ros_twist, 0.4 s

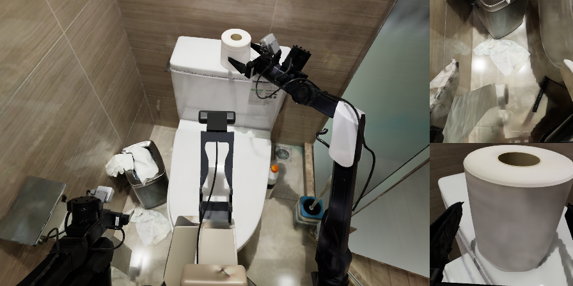R 560 -75 328, 71 71 0, 71 -71 0, 95. L 136 316 48, 65 -4 -76, -11 -99 -4, 95. Camera -140 6 864, 55 0 -83, 2 -100 1

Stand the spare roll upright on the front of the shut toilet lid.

right_twist: {linear: {x: 0.018, y: 0.019, z: -0.001}, angular: {x: -0.01, y: 0.00, z: -0.03}}
right_gripper: {position: 0.095}
left_twist: {linear: {x: 0.000, y: 0.000, z: 0.000}, angular: {x: 0.00, y: 0.00, z: 0.00}}
left_gripper: {position: 0.095}
